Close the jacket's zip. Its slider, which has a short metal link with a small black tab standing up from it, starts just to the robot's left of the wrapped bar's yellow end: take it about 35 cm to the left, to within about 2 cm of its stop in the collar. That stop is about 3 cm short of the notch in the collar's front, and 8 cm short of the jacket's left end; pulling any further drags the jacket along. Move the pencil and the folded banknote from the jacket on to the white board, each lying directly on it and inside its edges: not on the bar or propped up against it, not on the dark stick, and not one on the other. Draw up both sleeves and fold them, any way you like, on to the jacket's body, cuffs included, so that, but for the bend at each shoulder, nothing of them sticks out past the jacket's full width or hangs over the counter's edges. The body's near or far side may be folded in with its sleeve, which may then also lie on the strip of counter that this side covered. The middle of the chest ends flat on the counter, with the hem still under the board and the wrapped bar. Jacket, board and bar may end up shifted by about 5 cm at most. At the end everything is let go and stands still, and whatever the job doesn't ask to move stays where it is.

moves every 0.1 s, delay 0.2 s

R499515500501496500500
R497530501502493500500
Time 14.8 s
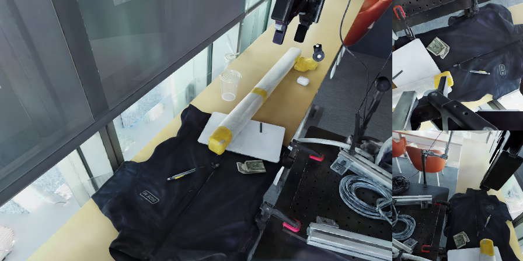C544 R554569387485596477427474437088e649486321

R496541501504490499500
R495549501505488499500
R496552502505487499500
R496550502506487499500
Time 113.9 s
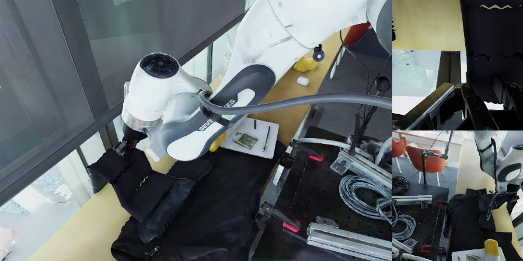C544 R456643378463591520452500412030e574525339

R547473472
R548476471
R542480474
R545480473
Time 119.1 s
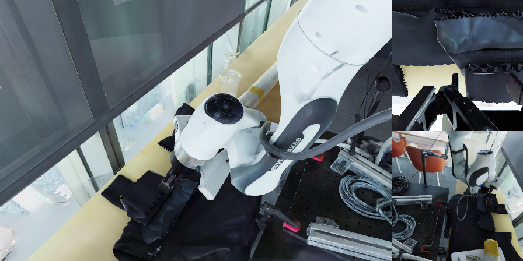C544 R485656361464591520450500413062e578516327

hold
hold
hold
hold
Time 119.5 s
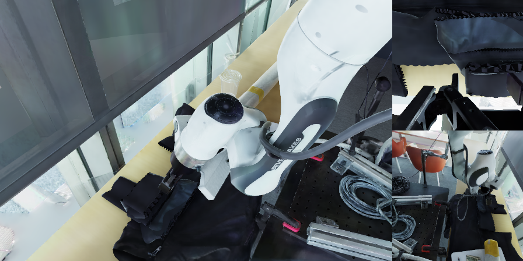C544 R485656361464591520451500413062e578516327

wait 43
R506480495
R513460489
R524460478498501497505
R537466467495501492505
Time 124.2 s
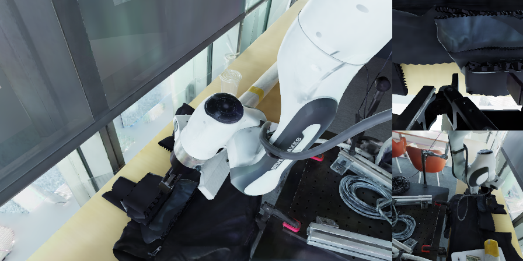C544 R485654361464591520451500413062e579515326

R543478464494501489500
R545490462493501487505
R545499462492501486505
R544504462492500486500
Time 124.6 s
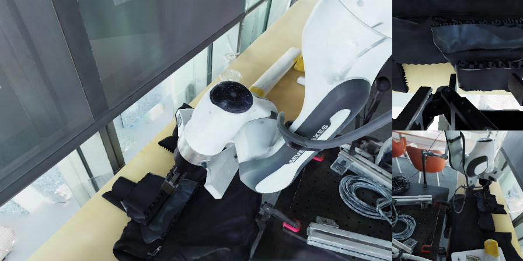C544 R490646354468593518451500413068e586507324

R543506463492500486506
R542506464492500486506
R541505464492500486505
R540505464492500486505
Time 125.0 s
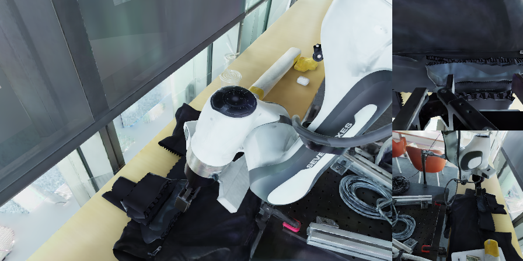C544 R501649342480597511451500413076e590503324

R540504464492500486505
R538503467493500487500
R530500476494500490500
R527498480495500491505
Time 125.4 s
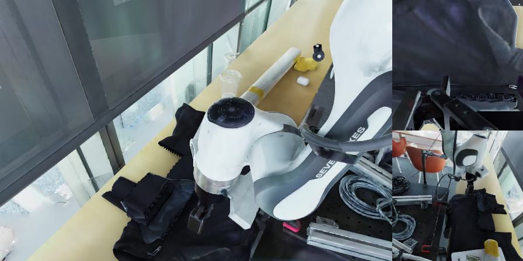C544 R511653331493600504451500413083e592502324

R524498484496501492505
R523497485496501492500
R521497486496500493500
R519496488497500494500
